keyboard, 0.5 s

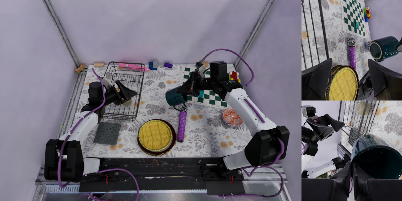R 135 643 505, -82 43 38, 51 85 15, 6. L -104 706 523, 68 28 67, 53 -82 -20, 69. Camera 917, 0 82 57, 100 0 0

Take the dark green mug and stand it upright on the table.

R> d48 f33 s31 i2 l13 x6 L> a15 f13 w26 k6 q5 j11 z6
